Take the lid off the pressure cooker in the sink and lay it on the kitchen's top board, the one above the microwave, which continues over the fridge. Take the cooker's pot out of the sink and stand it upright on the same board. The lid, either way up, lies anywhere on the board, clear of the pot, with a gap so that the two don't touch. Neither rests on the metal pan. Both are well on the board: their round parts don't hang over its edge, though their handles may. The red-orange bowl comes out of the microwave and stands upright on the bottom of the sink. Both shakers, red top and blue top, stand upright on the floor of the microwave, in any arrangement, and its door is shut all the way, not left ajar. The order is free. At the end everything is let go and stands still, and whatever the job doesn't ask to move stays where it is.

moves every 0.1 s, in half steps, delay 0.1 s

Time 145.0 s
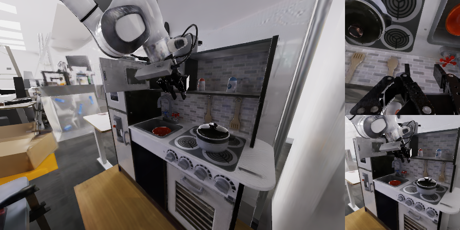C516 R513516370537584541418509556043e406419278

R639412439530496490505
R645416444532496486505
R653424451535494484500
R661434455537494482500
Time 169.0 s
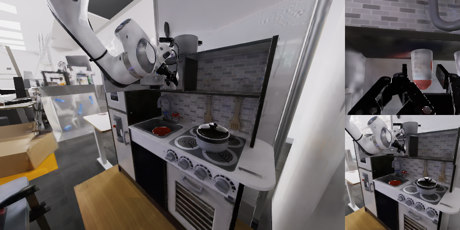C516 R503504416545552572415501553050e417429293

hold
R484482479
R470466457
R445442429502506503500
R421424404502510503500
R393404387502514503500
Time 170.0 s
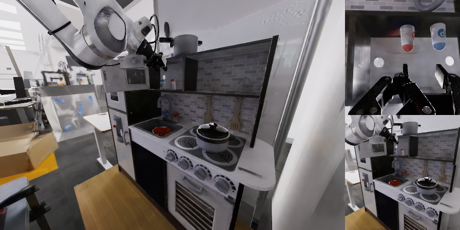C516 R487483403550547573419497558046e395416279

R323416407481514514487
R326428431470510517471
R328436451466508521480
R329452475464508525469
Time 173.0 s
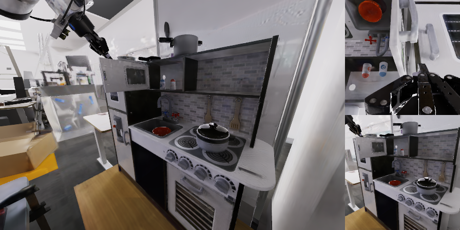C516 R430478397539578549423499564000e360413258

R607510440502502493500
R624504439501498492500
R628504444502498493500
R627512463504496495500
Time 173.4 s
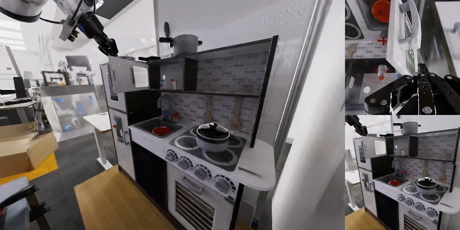C516 R445480389541578547425499566000e363413258

R623516481504496495500
R624520505502494496500
R627518523502494496500
R630514543503494498500
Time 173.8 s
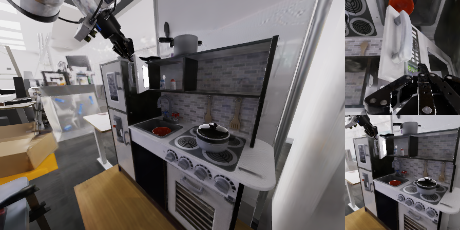C516 R462482383542578547425500566000e368412259

R632512556503494498500
R622510566502496496500
R614506572502496496500
R594502569504496495500
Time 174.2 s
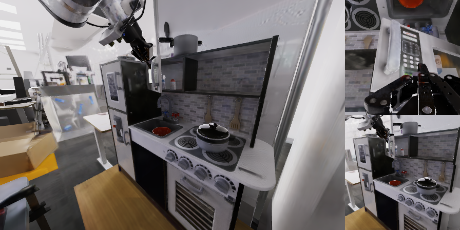C516 R481485388540578547425499566000e382412269

R581498562502496493500
R568496551502496493500
R558494544501496494500
R553492538501496494500
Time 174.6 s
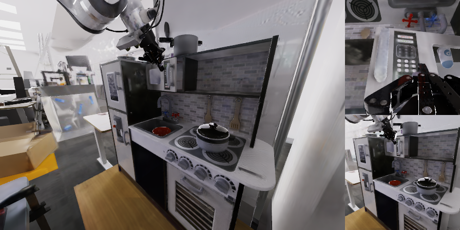C516 R491487396540578548425498566000e392414277

R550492533501498494500
R537494522498498494500
R527494512498498494500
R516494505
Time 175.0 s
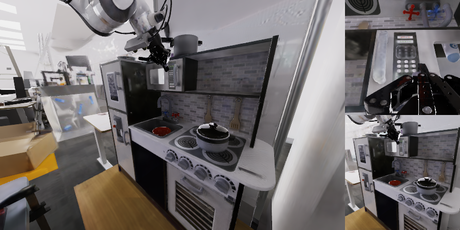C516 R496487401540577549424498565000e396416281

R511492502
R509492498
R509492498
R509492498
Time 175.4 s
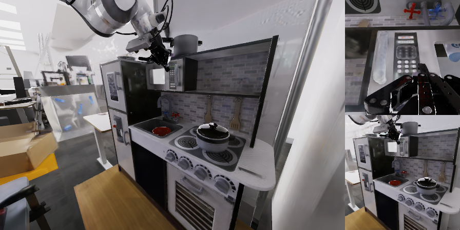C516 R497487401541577549424499565000e397417282

R509494498
R507494500
R506494501
R504494502
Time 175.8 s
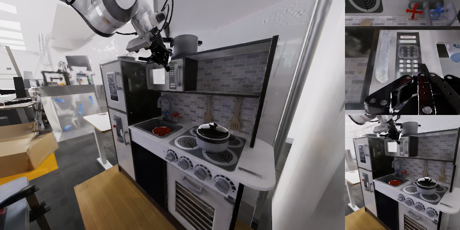C516 R497487401541577548424501564000e397417282

R502494503
R502494503
R490474490503500500514
R479454476503500500510
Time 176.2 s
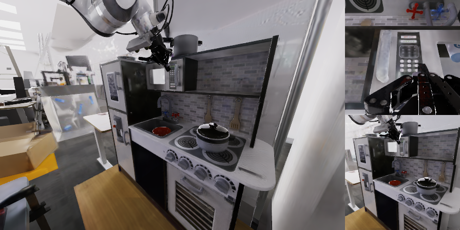C516 R498487400541577548424501565001e397416281

R464434452503500500535
R446424431501500502527
R430424413500498503540
R419432401500498503540
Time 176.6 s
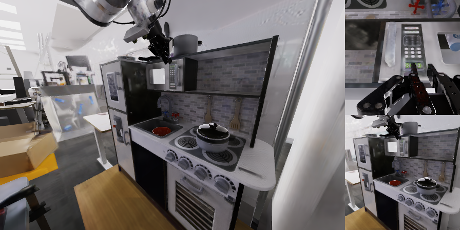C516 R497476396543576549424500566027e393415277

R420448403498496504540
R427462409498496504540
R445486434498498504538
R461504454500498503529
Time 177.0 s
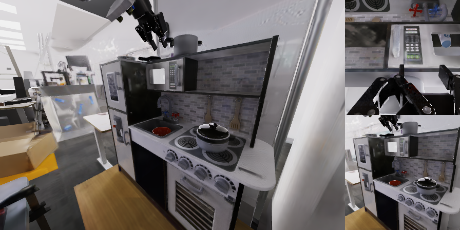C516 R489465386543576549424501565063e382412268

R471516472500498503520
R478522481500498503511
R482520486
R483516488
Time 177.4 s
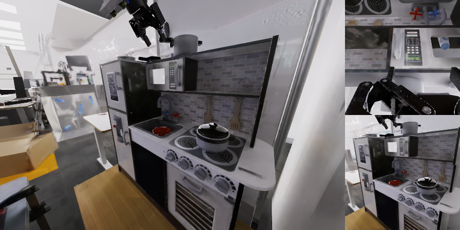C516 R487465382543576548424501565088e379411265

R484510489
R488504491
R494498495
hold
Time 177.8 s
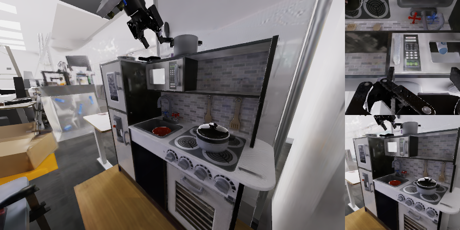C516 R485467381541577548424500565088e378411264

hold
R504500505
R504502505
R504502505
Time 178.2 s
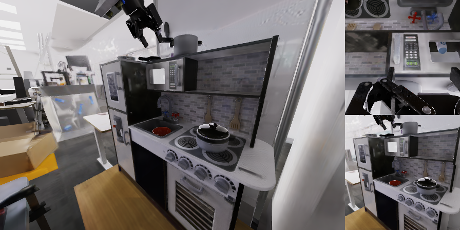C516 R485466380542577549424500565088e377411263

R504502505
R504502505
R502502506
R502500506
R502500506
R501500504
R501498504
R501496504
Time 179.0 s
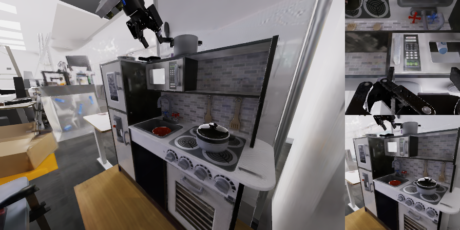C516 R485467381542576549424500565088e377411264

R501496504
R501496502
hold
hold
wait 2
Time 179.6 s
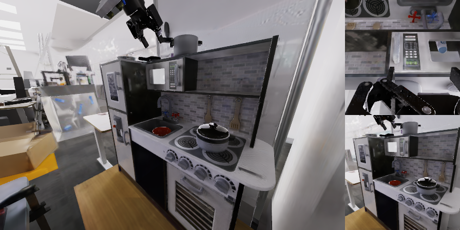C516 R485466381542576549424500565088e377411264

hold
hold
hold
hold
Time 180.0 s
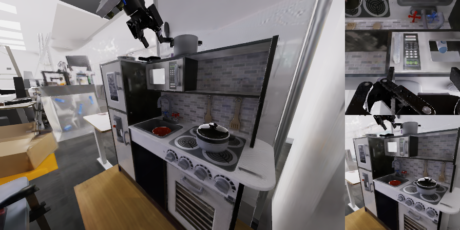C516 R485466381542576549424500565088e377411264

hold
hold
hold
hold
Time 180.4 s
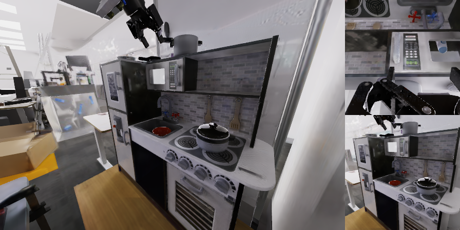C516 R485466381542576549424500565088e377411264

hold
hold
hold
hold
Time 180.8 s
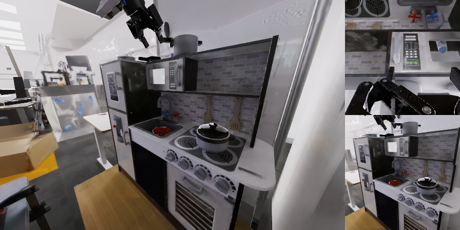C516 R485466381542576549424500565088e377411264

done
